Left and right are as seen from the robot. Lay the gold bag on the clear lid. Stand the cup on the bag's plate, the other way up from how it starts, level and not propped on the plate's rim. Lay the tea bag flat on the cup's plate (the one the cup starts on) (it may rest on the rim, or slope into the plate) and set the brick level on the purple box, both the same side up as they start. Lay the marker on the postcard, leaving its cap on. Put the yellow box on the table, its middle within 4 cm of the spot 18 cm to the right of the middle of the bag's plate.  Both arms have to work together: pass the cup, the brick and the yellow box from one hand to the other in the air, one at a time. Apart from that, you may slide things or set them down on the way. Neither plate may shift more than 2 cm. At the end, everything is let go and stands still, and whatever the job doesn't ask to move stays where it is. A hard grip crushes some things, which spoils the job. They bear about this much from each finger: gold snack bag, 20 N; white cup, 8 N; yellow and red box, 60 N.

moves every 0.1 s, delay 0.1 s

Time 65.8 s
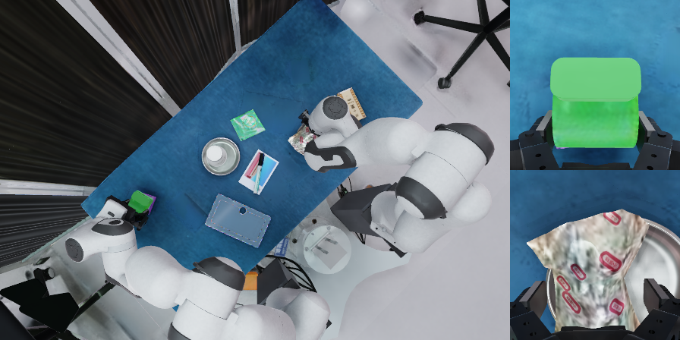C584 R551866320495600499572503430078e596712271 L400860255525590536586497449058e475733199

R497508504 L496511505502502502527
R498508504 L496511505502502502527
R499507503 L496509505502501502520
R500505502 L496503504502500501508
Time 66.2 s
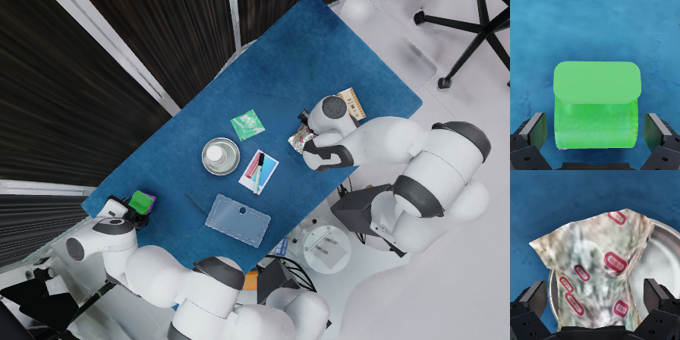C584 R550867321495600499572503430078e595713272 L400861255524590536585498448085e475733199

R500502501 L496496504
L497484503
R500497499 L497474502
R500497499 L499462501
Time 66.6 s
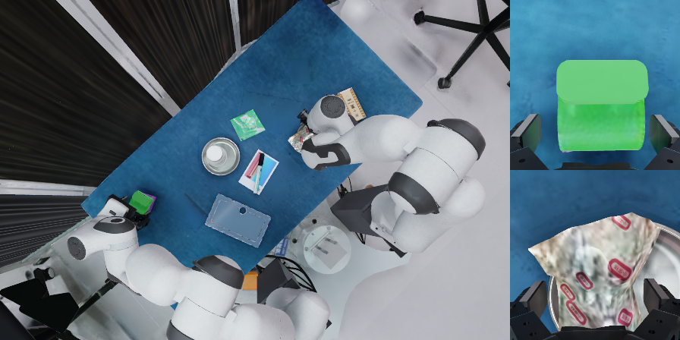C584 R550869322495600499572503430078e593714273 L399861256523590536585500447085e475733199

R500497499 L502450499
R500497499 L504445497
R500497499 L506443495
R500497499 L507454493498499498500
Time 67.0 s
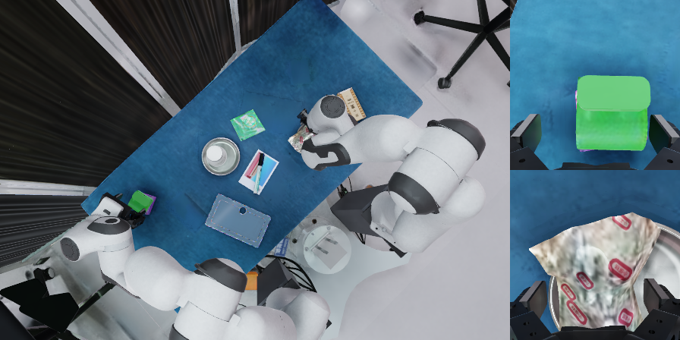C584 R550869322495600499572503430078e593714273 L397850258522589539585502447085e477731198

R500497499 L508465491497499498500
R500497499 L509479491497499498500
R500497499 L509488491496499498500
R501497499 L510492490496499497500
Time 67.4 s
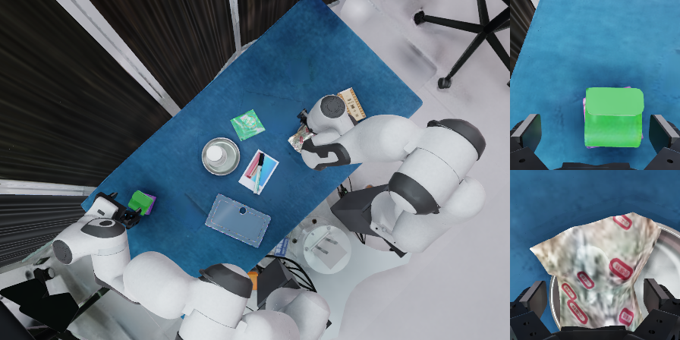C584 R550868322495600499572503430078e594714273 L396843258522589540585503447085e479728196

R501498498 L510493490496499497500
R502499498 L510493490496499497500
R502500497 L509493490496499498500
R503501497 L508492492497499498500
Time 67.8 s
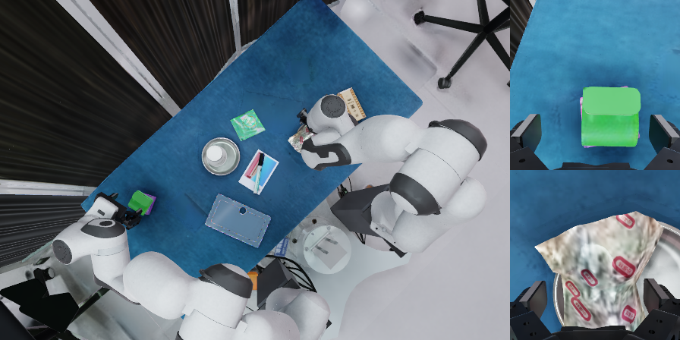C584 R550868322495600499572503430078e594713273 L397843257523589538585501447085e480727196

R502501497 L507492495
R501500498 L506494497
L504497499
hold
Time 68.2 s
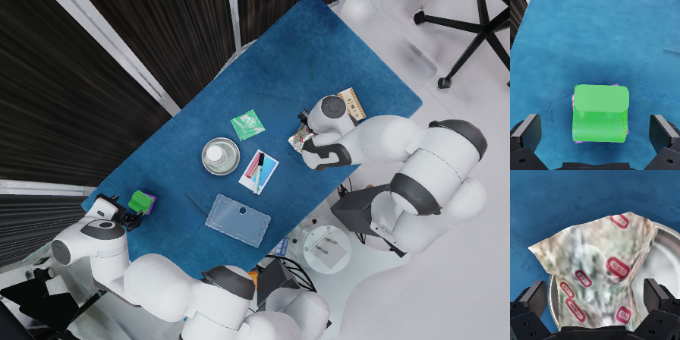C584 R550868321495600499572503430078e594713273 L399841256524590537585499448085e481726195

hold
L498503500
L497502501
L497502501
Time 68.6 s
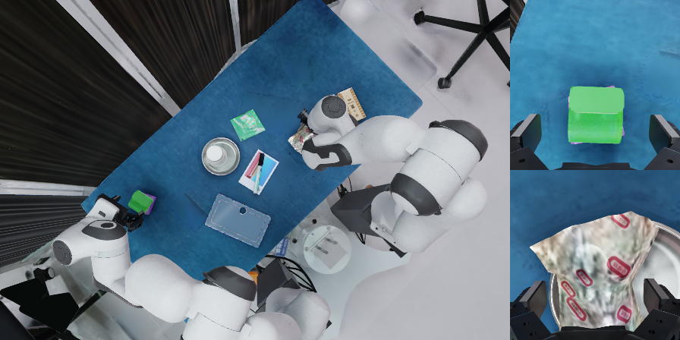C584 R550868321495600499572503430078e594713273 L400841256524590537585499448085e482725195

L497502501
L497502501
L497502501
L497502501
L497501501
R500500500500499500484 L495503502
R500500500500499500484 L494504503
R500500500500499500485 L495504503
L495504503
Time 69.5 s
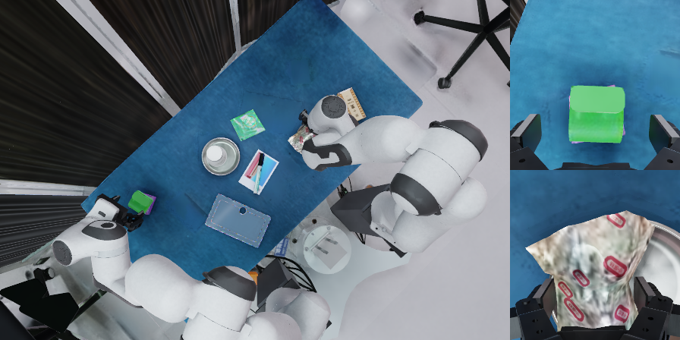C584 R550868321495600499572503430062e594713273 L399841256524590537585499448085e482725195

L495504503
L495504503
L495503503
L495503503
R500499500 L495503503
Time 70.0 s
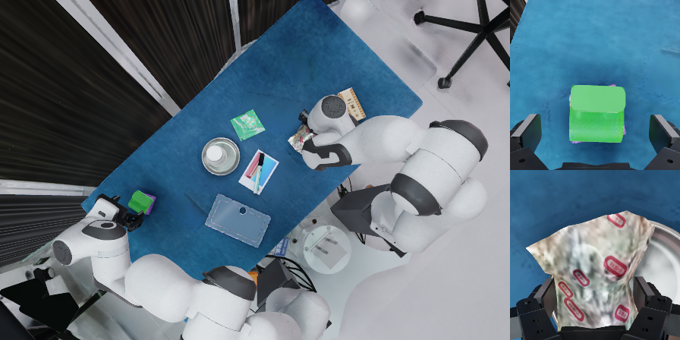C584 R550868321495600499572503431062e594713273 L399841256524590537585499448085e481726195

R500498500 L497503502
R500492500 L498502501
R500487501
R498476499501499500500
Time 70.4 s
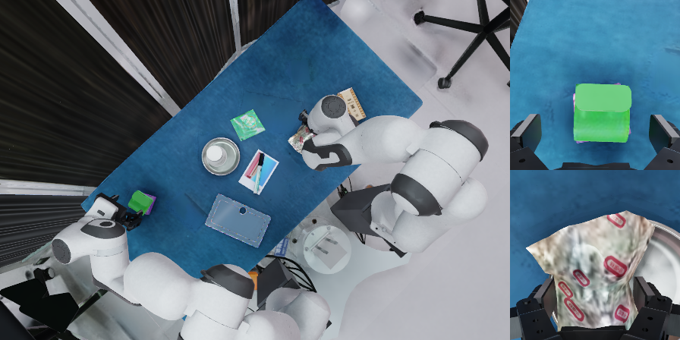C584 R550867321495600498572503431062e596713272 L398843256524590537585499448085e480727196

R497467497501498500500 L501498500
R489463487502492499500 L501498500
R482461477502487499500 L502498500
R471468463502479499500 L502498500
